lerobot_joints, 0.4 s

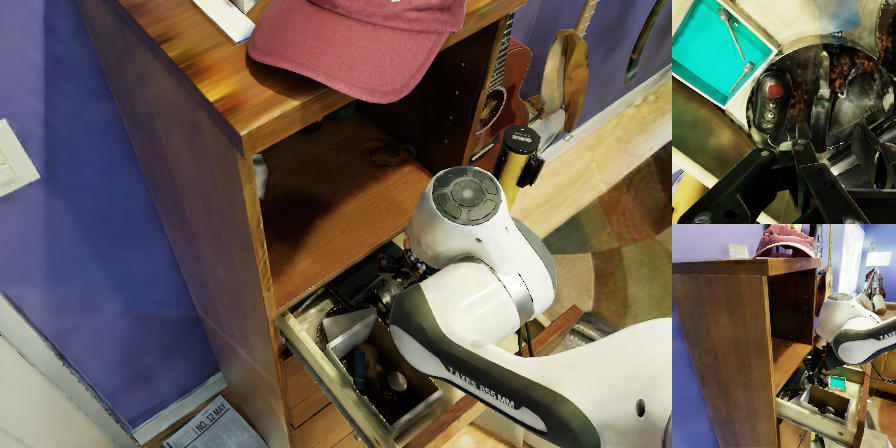R joints -12 -9 8 -134 -8 140 32, 542 -59 -55, 23 -14 -96, 52 85 0, 33. Camera 220 293 764, 48 -30 -83, -53 -85 1
{"j1.pos": -12.3, "j2.pos": -9.4, "j3.pos": 7.7, "j4.pos": -134.5, "j5.pos": -8.2, "j6.pos": 140.1, "j7.pos": 31.7, "grip.pos": 39}

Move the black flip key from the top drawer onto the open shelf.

{"j1.pos": -12.4, "j2.pos": -7.8, "j3.pos": 7.1, "j4.pos": -134.6, "j5.pos": -9.0, "j6.pos": 142.5, "j7.pos": 30.2, "grip.pos": 31}
